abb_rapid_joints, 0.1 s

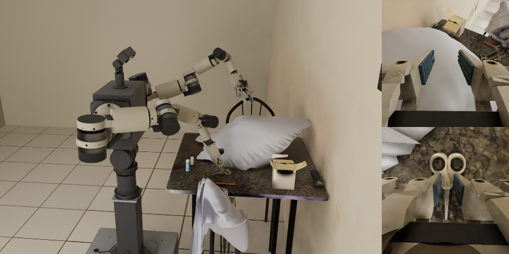R joints -4 118 119 26 -45 42 23, 495 3 19, 37 18 -91, 43 -90 0, 18. L joints -17 72 -22 -37 -106 78 33, 630 296 303, 42 -64 -65, -84 -55 0, 36. Camera 514 -1715 876, -10 93 -34, 99 10 0
T_ROB_R: MoveAbsJ [-3.8,118.5,119.0,26.0,-44.6,41.9,23.5], vmax, fine, tool0;
T_ROB_R: g_MoveTo 17.8;
T_ROB_L: MoveAbsJ [-17.2,71.6,-22.3,-37.1,-106.2,78.2,33.1], vmax, fine, tool0;
T_ROB_L: g_MoveTo 35.8;

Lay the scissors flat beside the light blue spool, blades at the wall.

T_ROB_R: MoveAbsJ [-3.7,118.5,119.0,26.2,-44.7,41.8,23.7], vmax, fine, tool0;
T_ROB_R: g_MoveTo 0.0;
T_ROB_L: g_MoveTo 36.5;
